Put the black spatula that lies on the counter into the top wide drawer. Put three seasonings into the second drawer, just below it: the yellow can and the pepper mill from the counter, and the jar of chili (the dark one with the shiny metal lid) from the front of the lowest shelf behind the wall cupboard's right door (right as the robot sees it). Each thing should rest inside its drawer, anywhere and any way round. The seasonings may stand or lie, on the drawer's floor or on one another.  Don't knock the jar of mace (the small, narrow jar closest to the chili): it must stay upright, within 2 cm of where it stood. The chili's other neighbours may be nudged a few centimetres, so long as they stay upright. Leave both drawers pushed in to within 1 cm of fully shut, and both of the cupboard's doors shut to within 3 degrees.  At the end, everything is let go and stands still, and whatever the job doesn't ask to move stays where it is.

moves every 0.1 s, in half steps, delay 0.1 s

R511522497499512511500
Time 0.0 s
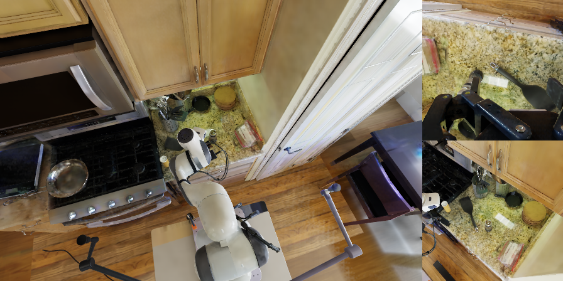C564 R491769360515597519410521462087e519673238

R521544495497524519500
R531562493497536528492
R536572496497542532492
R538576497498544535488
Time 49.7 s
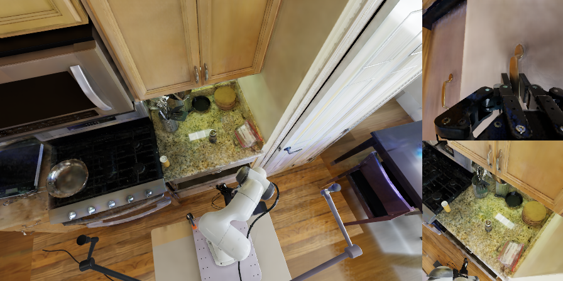C564 R517926347426552543481423561018e564773318

R517466473
R539444486489498499512e505432512
R558422501482500495512e500402518
R573404516474502493519
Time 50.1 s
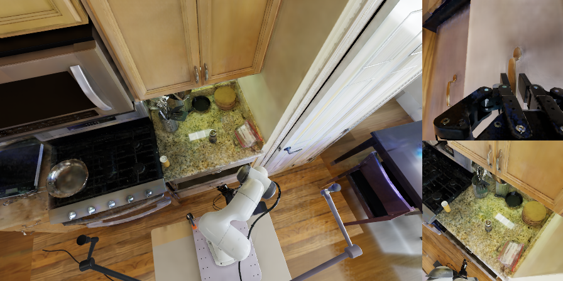C564 R520923344426554541481425563024e564768319

R578392523471500491511
R580394528468500488518
R582402529468500483509
R579432535472504481514
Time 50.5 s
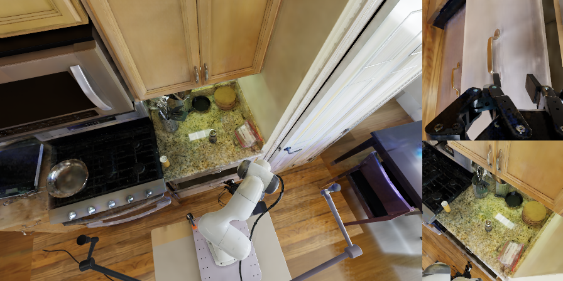C564 R535908350431564535478436574047e562751322

R574458536476506481507
R565480532482506484506
R544496519486504488500
R540506514489504490505
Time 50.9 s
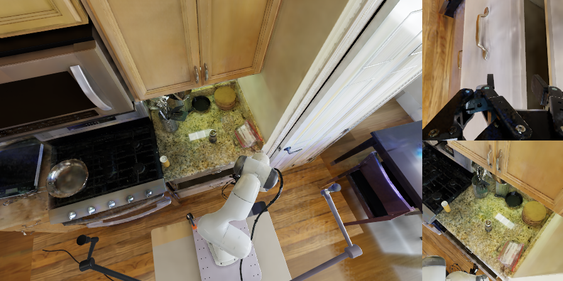C564 R545901356438572531476445580054e558740323

R537512515491504491505
R539512520493502492500
R535512523493502492500
R532510521495502493500
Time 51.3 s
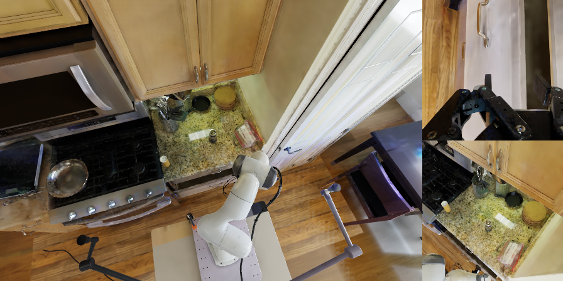C564 R550901358443576530476449582059e556739324

R526510518495500493500
R523510517495500493500
R523510517494500495500
R523510517496500495500
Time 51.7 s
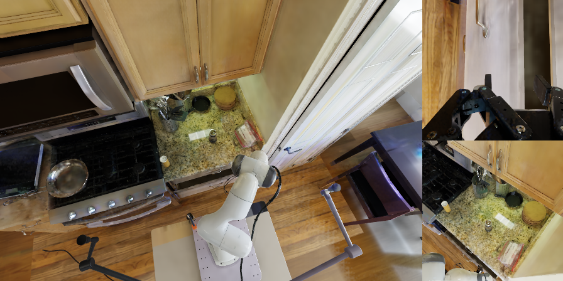C564 R553901361446578530475451584059e555739324

R522510514496500495500
R518510509
R511510506
R507510504
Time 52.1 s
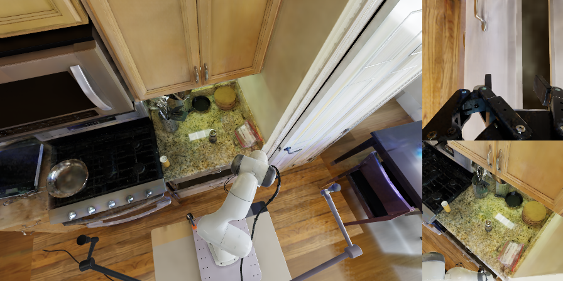C564 R555901362447580530475452584059e555739325

R505510503
R505510503
R504510502
R502510501
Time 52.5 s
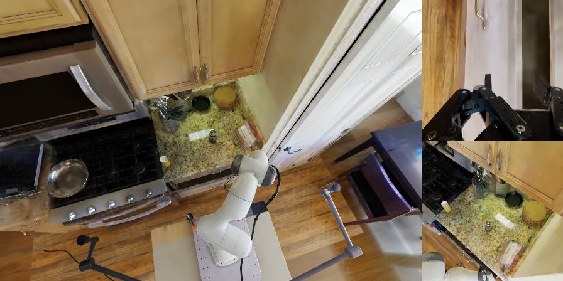C564 R556901363448580529474453585059e554739325

R500510500
R499510497
R498506499
R500504500
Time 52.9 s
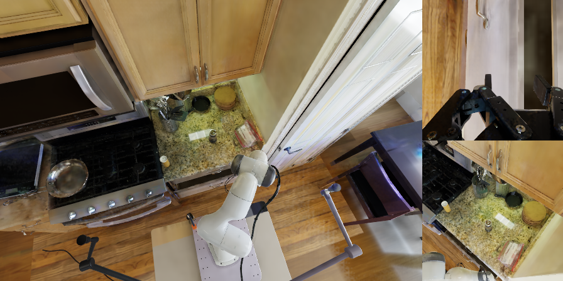C564 R556902363447580528474453585059e555740325

hold
hold
hold
hold
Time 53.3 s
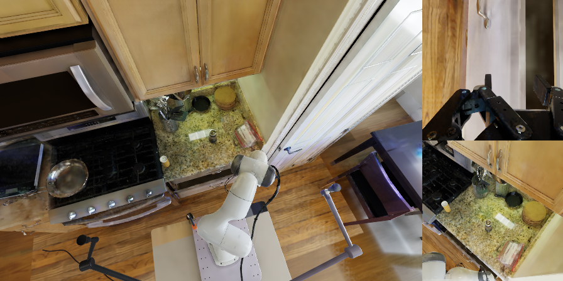C564 R556903363447580528474453585059e555741325

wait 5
R488514510
R477530517
R468540522
R466550523
R468554522
R473554522
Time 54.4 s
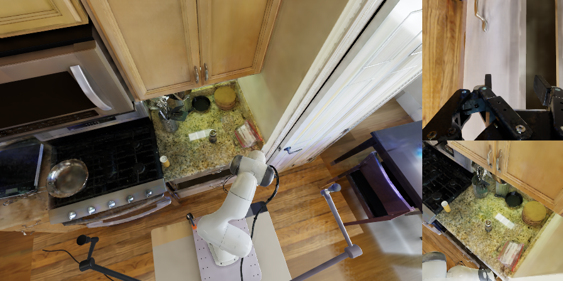C564 R552907364447580527473453584059e554744326

R487542507
R501528494503506499500
R517514464490506493500
R527502440480506487500
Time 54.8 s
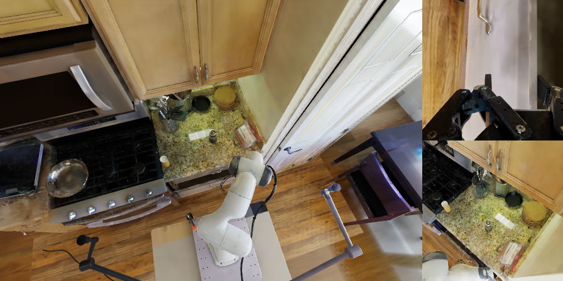C564 R549912364446580526473455585059e552748327

R526498446480506487500
R534496418471504482500
R540494394463502481500
R537494404468500483500
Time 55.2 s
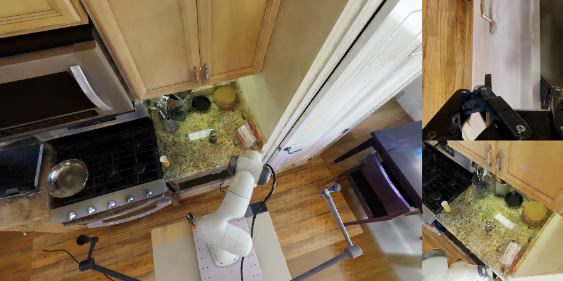C564 R550912360450584521473462589059e550747328

R540492390463500481500
R542490382461500480500
R534490400468500483500
R535488394465500481500
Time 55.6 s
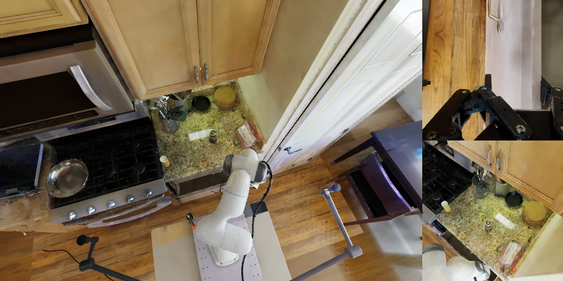C564 R554912350457590508471478593059e545745330

R536486388462500482500
R528486408469500486500
R530486400466500482500
R532484392463502481500
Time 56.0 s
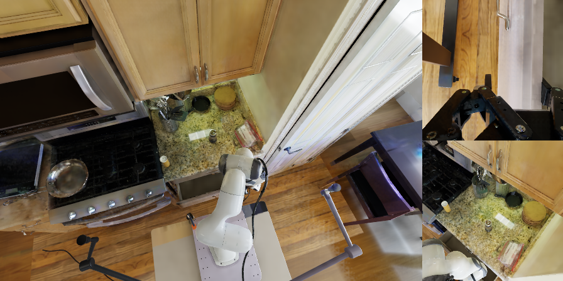C564 R558911339464593494470495595059e539744331

R526484412470502484500e467492507
R522486419479500489500e483492502
R519490429487500495500
R517490432494500499500
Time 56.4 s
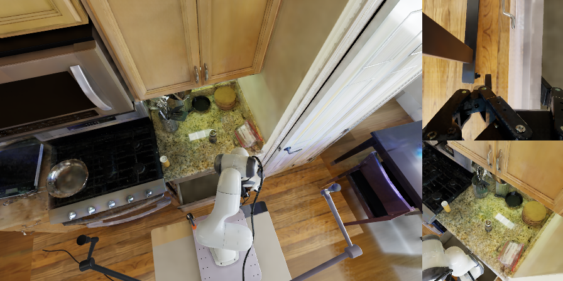C564 R561910331470594483471508595059e534744332

R516490434
R515492445
R512492455
R508490463
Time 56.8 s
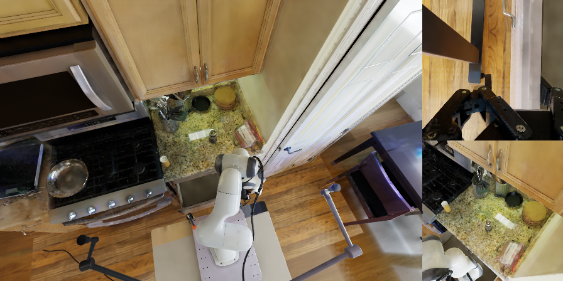C564 R562910326471594481472511595059e535744332

R506490471
R505466478
R502440483
R496402495499500502505
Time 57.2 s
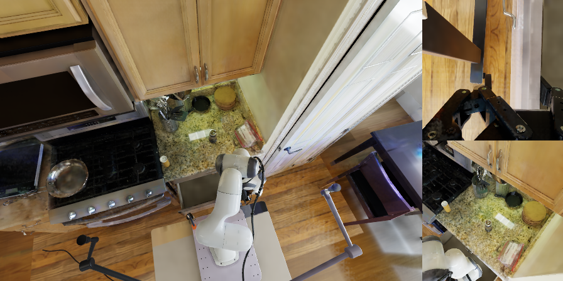C564 R563909324471594481471511595059e535741332

R488370510499500502505
R477348522499500502509
R461336531
R452334536499504506508
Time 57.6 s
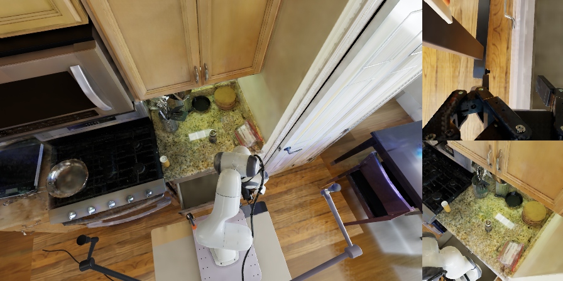C564 R566896325473594480470511595067e533730330

R448336534499504506500e448352435
R449338532499506506509
R452340531499506506505
R453340530498506508509
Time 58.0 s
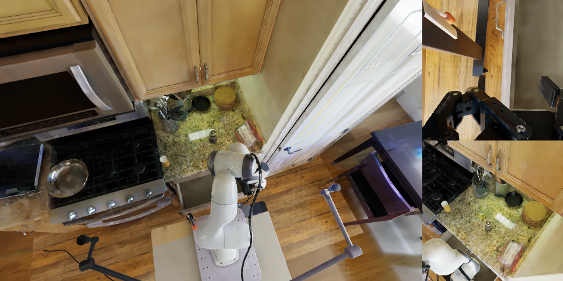C564 R562872331474594480469511594078e525710321

R453340530498506508505
R452342531499506506510
R452342531501506507506
R456384520501506507505
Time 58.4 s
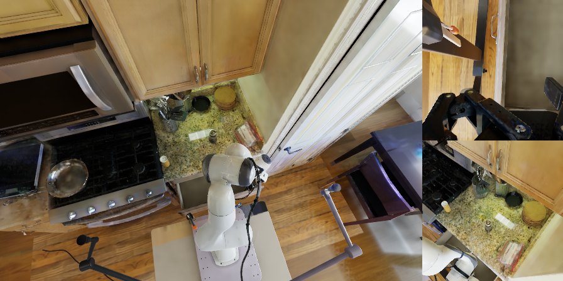C564 R560854335474594480469512594085e520697311

R461424509501506507500
R469460499499506506500
R476482494495504504500
R482490495494504503500
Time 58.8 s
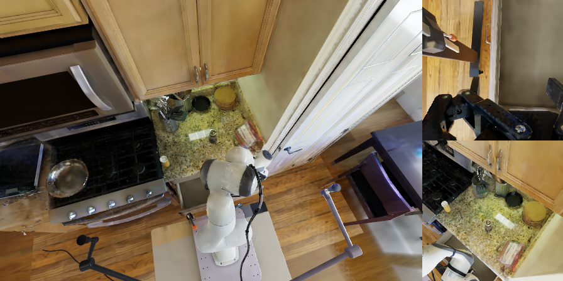C564 R557844337472594482470509595087e519688302

R484490501495502504500
R487490504
R492490507
R496492507
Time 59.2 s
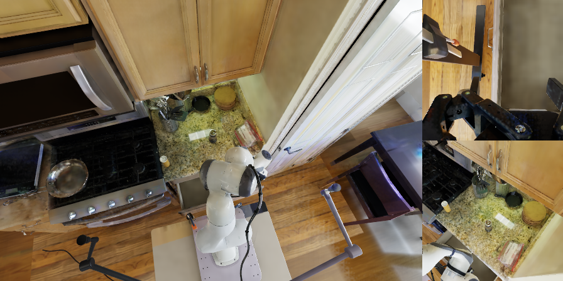C564 R555843336471594480471511595087e519688302

R501494507
R502496505
R503498504
hold
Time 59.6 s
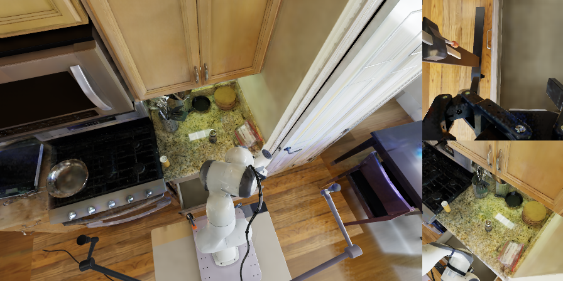C564 R555842337470593481471510595087e519688301

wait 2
R495500513501492498500e499502502
R481494553505472496500e496502503
R454484614514442491500e492502503
R416466682523412487500e488500501
